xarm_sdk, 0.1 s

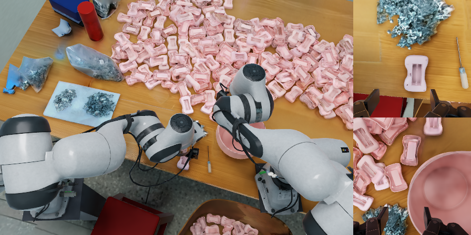R 238 -256 163, 7 6 -100, -73 -68 -9, 60. L 78 -63 84, -1 -1 -100, -23 -97 2, 82. Camera -264 -29 1292, 39 -2 -92, -2 -100 1
right.set_servo_cartesian([238.0, -255.9, 162.6, -174.8, -0.1, -47.3])
right.set_gripper_position(569)
left.set_servo_cartesian([78.1, -63.0, 84.4, 179.1, 0.4, -13.1])
left.set_gripper_position(780)

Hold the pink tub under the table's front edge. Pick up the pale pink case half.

right.set_servo_cartesian([236.3, -255.5, 162.6, -175.1, 0.0, -47.2])
right.set_gripper_position(574)
left.set_servo_cartesian([76.4, -85.9, 57.3, 180.3, -0.2, -14.0])
left.set_gripper_position(784)
